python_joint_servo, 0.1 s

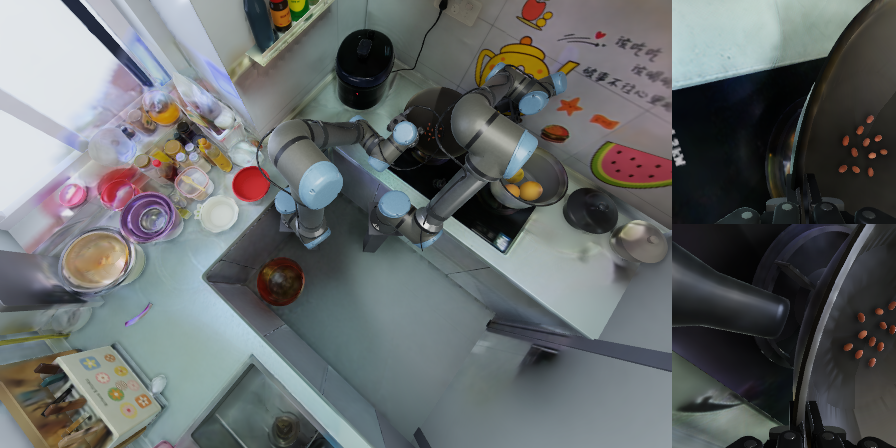R joints -130 -116 -85 -84 123 122, 454 -580 146, 15 57 -80, -27 81 53, 6. L joints -139 -98 -121 -19 98 -84, 315 -297 151, 47 -30 -83, 47 -71 52, 6. Camera -344 -14 1161, 25 3 -97, 4 -100 -2
right.servo_j([-2.273, -2.028, -1.489, -1.471, 2.150, 2.136])
right.gripper.move(0.006)
left.servo_j([-2.431, -1.718, -2.114, -0.325, 1.712, -1.463])
left.gripper.move(0.006)

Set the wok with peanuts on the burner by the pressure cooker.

right.servo_j([-2.280, -2.038, -1.483, -1.472, 2.147, 2.128])
right.gripper.move(0.000)
left.servo_j([-2.438, -1.732, -2.108, -0.311, 1.715, -1.468])
left.gripper.move(0.000)
